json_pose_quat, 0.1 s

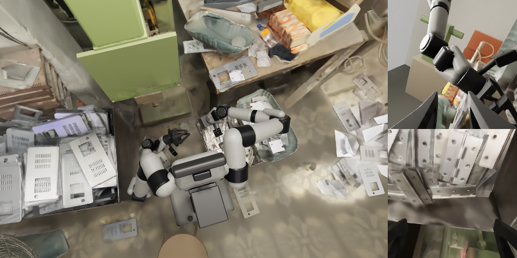R 316 -164 -55, 22 -4 -97, -18 98 -8, 88. L 241 -5 70, -2 -95 32, -37 -29 -88, 30. Camera -88 42 1302, 27 -7 -96, -26 -97 0
{"right": {"position": [0.316, -0.164, -0.055], "rotation": [0.110, -0.094, 0.989, -0.031], "gripper": 0.088}, "left": {"position": [0.241, -0.005, 0.070], "rotation": [0.158, 0.100, -0.572, 0.798], "gripper": 0.030}}

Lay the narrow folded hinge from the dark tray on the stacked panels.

{"right": {"position": [0.315, -0.163, -0.063], "rotation": [0.107, -0.093, 0.989, -0.033], "gripper": 0.090}}
